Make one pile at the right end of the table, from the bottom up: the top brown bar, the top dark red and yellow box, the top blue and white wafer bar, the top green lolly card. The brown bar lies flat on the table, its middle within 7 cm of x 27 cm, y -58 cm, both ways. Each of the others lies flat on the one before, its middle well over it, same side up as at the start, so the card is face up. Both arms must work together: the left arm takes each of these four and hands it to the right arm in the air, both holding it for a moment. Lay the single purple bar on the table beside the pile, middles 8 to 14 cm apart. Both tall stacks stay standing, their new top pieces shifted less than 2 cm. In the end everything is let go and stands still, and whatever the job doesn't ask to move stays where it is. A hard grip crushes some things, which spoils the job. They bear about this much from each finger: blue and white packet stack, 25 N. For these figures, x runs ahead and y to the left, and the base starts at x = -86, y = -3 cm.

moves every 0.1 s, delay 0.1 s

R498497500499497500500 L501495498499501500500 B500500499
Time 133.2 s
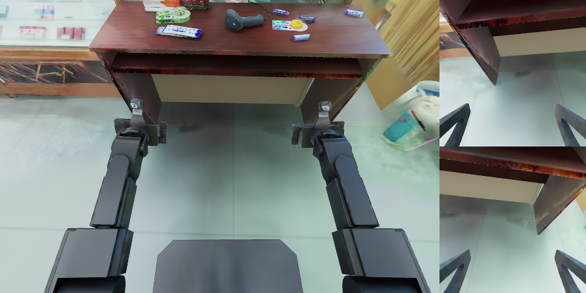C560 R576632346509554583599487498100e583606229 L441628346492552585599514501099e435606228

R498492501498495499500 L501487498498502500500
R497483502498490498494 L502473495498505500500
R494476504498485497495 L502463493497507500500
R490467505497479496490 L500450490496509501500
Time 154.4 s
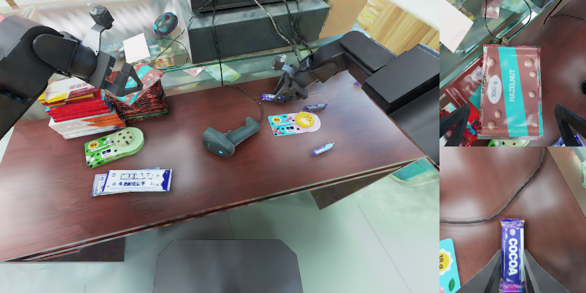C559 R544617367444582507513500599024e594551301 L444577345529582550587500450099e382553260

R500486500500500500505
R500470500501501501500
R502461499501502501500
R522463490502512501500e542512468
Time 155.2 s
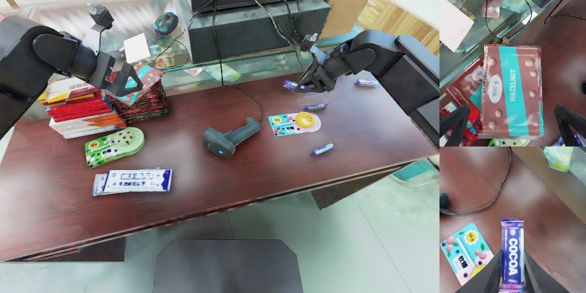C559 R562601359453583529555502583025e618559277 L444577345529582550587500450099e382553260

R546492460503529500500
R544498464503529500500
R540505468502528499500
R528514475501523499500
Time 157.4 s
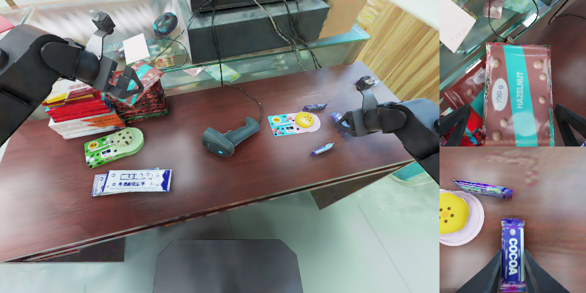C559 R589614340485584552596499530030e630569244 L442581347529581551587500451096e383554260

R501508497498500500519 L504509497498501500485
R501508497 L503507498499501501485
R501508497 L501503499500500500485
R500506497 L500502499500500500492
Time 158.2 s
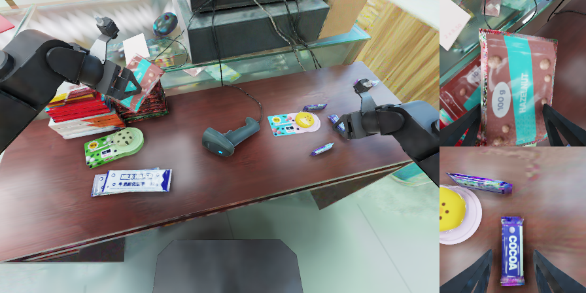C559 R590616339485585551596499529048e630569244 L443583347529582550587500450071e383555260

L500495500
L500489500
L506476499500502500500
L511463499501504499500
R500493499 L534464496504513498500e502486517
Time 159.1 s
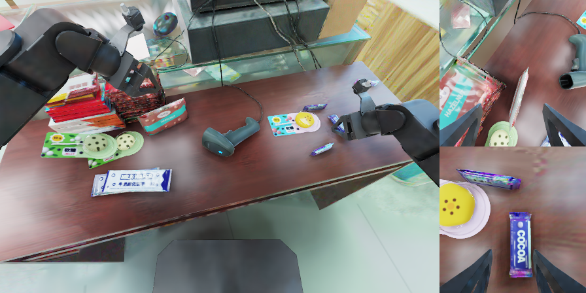C559 R587613336483586548595502530048e630568244 L462577341540583539571499429071e387553269

R477434498506480502508 L569492482502527498500
R465428500509474503514 L567493483501526499500e529493538
R458428499510470504510 L566493484501525499500e533489541
R456431496509469504516 L559494488502523500500
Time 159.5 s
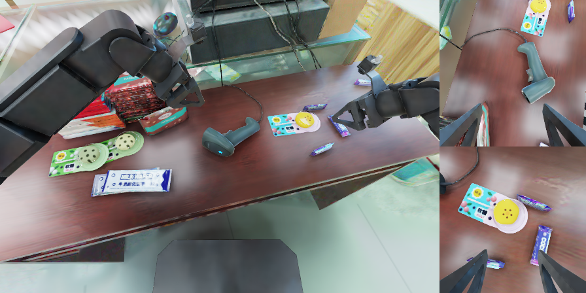C559 R575593333464583542581506558061e634561247 L490576332553582521539499408071e399555282

R456433496508469504511 L557495488500522499500
R455438494507468504516 L547496490500518500500
R454439495507469505511e495472545 L538493494501514500500e527484526
R455455498507470505515e491473546 L524493498501509500500e516481519
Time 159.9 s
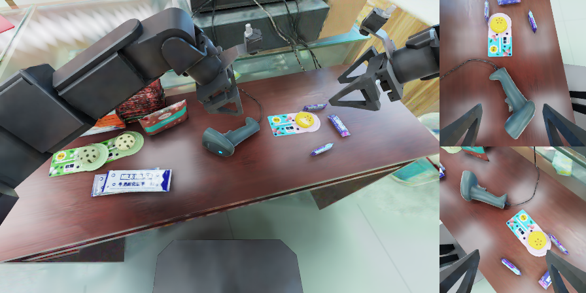C559 R557568328441577525546506588081e633555259 L511577326558581505511499401071e413554294

R461471498506472502510 L515494501501506501500
R466498501503477503511 L507495501500503500500
R469516503503481503506e482498528 L503495501
R482520505501488502506e491492518 L499493503e496486504
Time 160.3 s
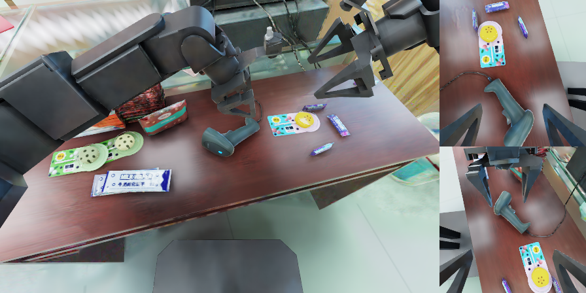C559 R539563325429570503505501600097e627550274 L517577325557582501503499400071e417550299

R492514505501492499500 L499493503e495484505
R498503507 L497493504
R500499505 L496494503
R499495503 L497495503
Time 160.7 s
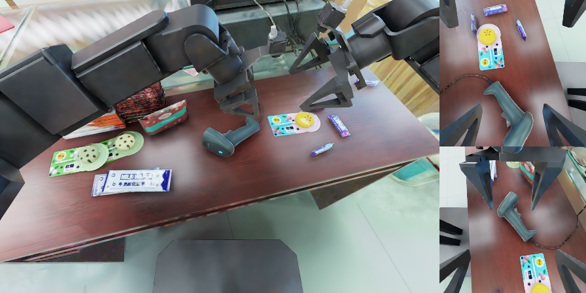C559 R537567326429571497498502600100e625550278 L518576325558582500502499400071e418548300

R501495503 L498496502
R501495503 L499497501
R500495503
R500496502
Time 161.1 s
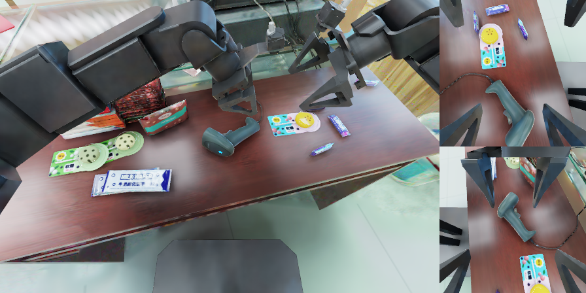C559 R537567326429571498498501600100e624550278 L518575326558582501502499400071e417547300

R500498501
hold
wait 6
L494500501501499500500
L488501501501498500500
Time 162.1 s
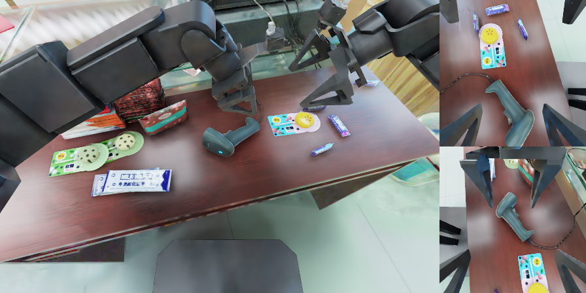C559 R537566326430571499498500600100e624549278 L517575326558582501502499400071e416547299

L476502503501495500495
L469504504501493500495
L456505505502490500493
L448507505502489500500
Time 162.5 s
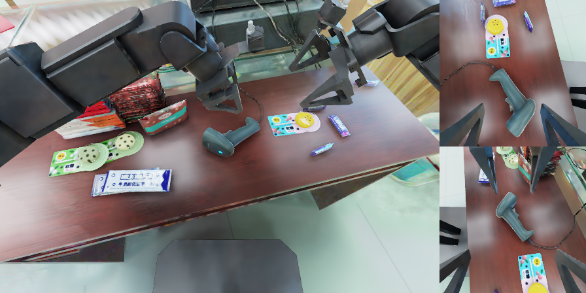C559 R537566326430571499498500600100e624549278 L508575327557582506509501400065e408545295

L438507506503487501492
L435507507503486501495
L433507506503486501492
L433508507503486502495
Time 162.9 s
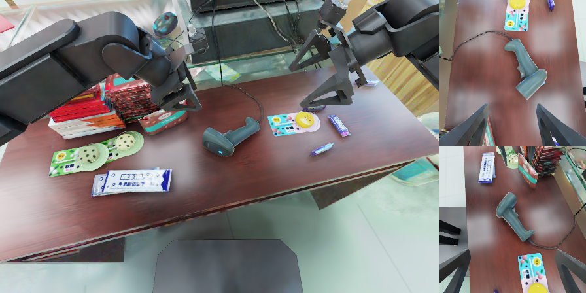C559 R537566326430571499498500600100e624549278 L484577329555581518527503404056e391543280

L438513506503486502492
L444519506502487502495
L459525502501490501494
L468528504501491501500e491508478
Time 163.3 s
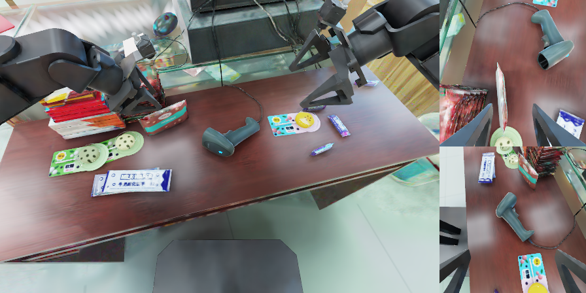C559 R537566326430571499498500600100e624549278 L460583331550581531544508410045e380540265

L478525503500493501500e496510486
L484520503500494501500
L489510503501496501500
L493506502
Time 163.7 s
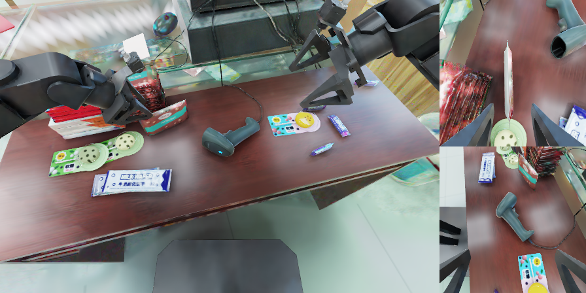C559 R537566326430571499498500600100e624549278 L455589331548581535549508413044e378541260

L495504502
L496503503
L496503502
L496503502
L497503501
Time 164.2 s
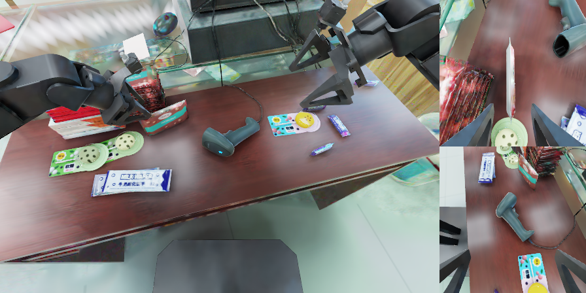C559 R537566326430571499498500600100e624549278 L455589332547581535550509414044e378541260

L498502501
hold
hold
hold
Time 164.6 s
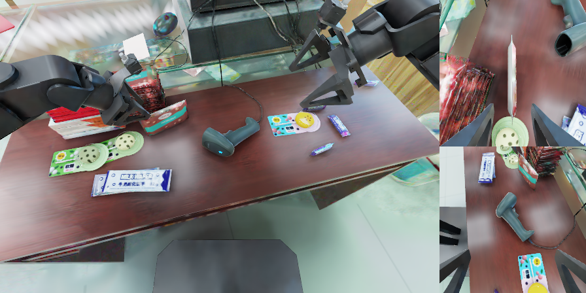C559 R537566326430571499498500600100e624549278 L454590332547581536550509414044e378542260

hold
L501506502
L502512503
L503520503499499500500
Re504490501 L507524503
Re505488501 L510525502
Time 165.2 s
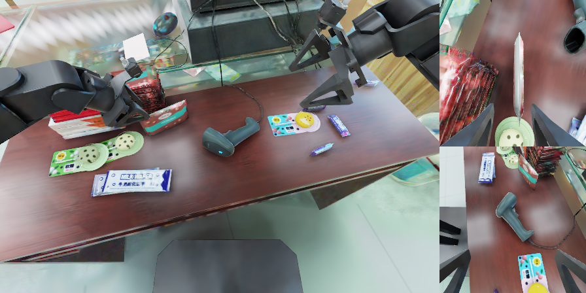C559 R536566326428569499498500600100e625549278 L453595334545581538552511415044e378543260

R503502499 L508525501498500500500
R504502499 L506520500
R501502499 L506516499
L505511499
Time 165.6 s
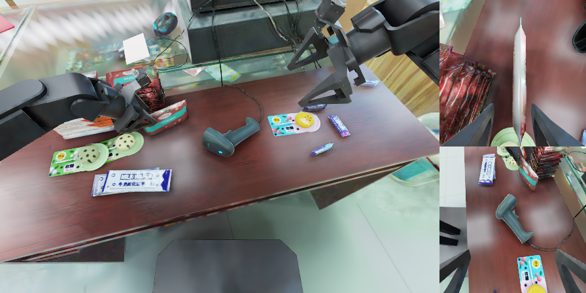C559 R536566327429571498497500600100e625547279 L454601335545581538553510416044e380547262

L505508498
L505506497
Re502494500 L505504497
Re502494501 L505504497499501500492
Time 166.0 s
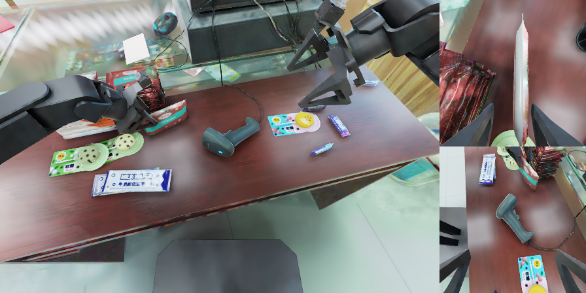C559 R536566326429570498497500600100e625546279 L454602336545581538553510416044e381548262

R502499501 L505504497499501500492
R500497501 L505504497499501500485
R499498501 L504502498499501500485
R499498501 L502501499499500500485
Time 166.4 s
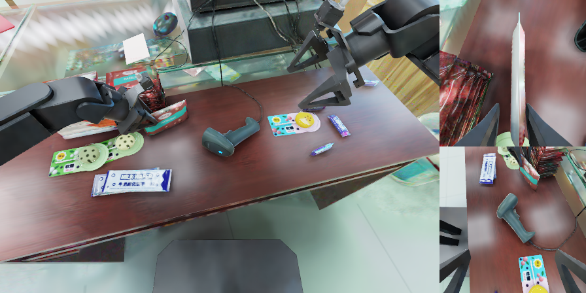C559 R536566326429571498497500600100e626545279 L455603335545581537553509415026e381548262

L501500500500500500487
L501500500500500499489
L501500500500500500492
L500500500500500500495
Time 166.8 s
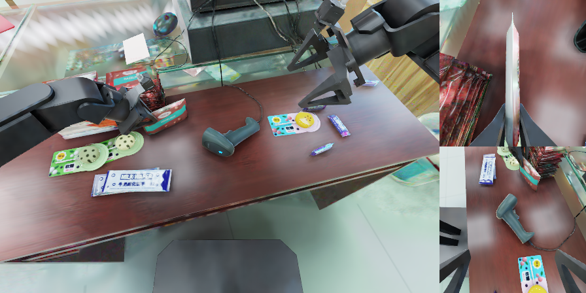C559 R536566326429570498497500600100e626545279 L455603335545581537553509415014e381548262

L501500500500500499495
R500502498503500500500 L501494500
R500503497506500500500 L500488499
R500504492512500501500 L501473500
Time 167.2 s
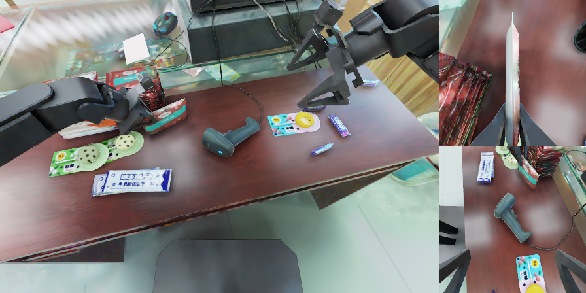C559 R536566327430571501498497600100e626546278 L455603335545582537553509416014e381548263

R500506490517500502500 L500460501
R499508482522499502500 L512445504503504499490
R498508481527499502500 L519437506503506499490
R497508476529498503500 L544447504503513497490
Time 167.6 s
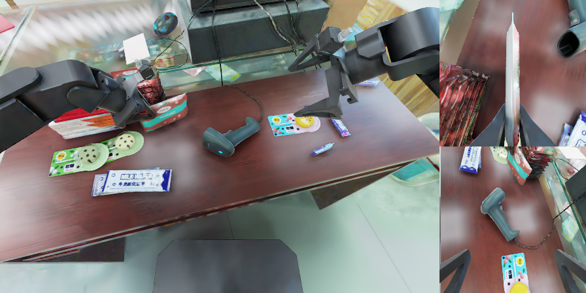C559 R536570325430567526498462593100e628555268 L458590334544584531550505414014e383546267

R497508475531498503500 L563462500502518497490e528511538
R494506475532498503500 L577474496499520496490e539518546
R493506476532498504500 L575476497499519495490
R486504484531497505500 L563477502500516497490
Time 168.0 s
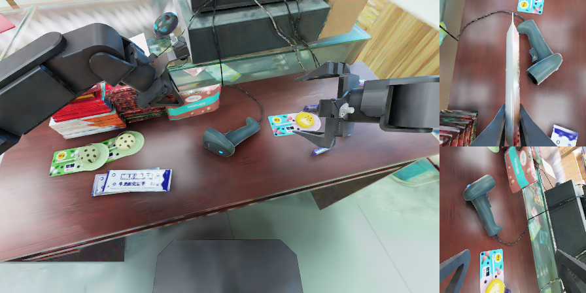C559 R538575320431551551497427568100e628568251 L481581332553583518529503404014e392548278

R486504493530498504500 L557482501499515498490
R483503501529498504500e482525471 L549486500498513498490
R483510502526498502500e482522478 L540487501499511499490
R484516502519499503500 L525490504499506499490
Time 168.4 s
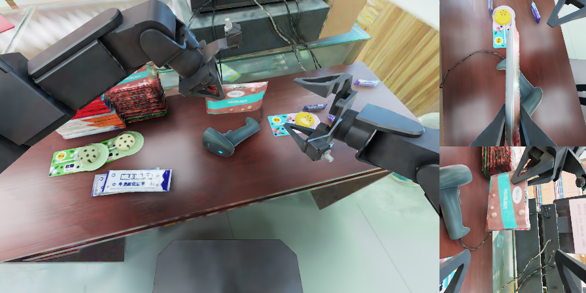C559 R534572321428518567498403523100e622579237 L503576330557582505508500400014e407548293

R490519506513500502500 L518491504499504499490e513486514
R495517506509501501500 L507493503e504485509
R496516504504501501500 L501493504
R498515501 L499495503
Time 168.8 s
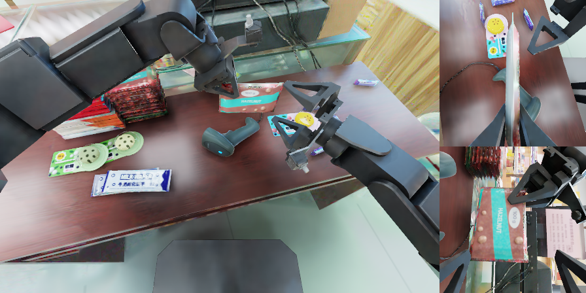C559 R530573323427500568499400499100e617585234 L509575330557582500502499400014e412545298

R499512500 L499495502
R499509499 L499495503
R499508499 L499495502
R499506499 L499495502
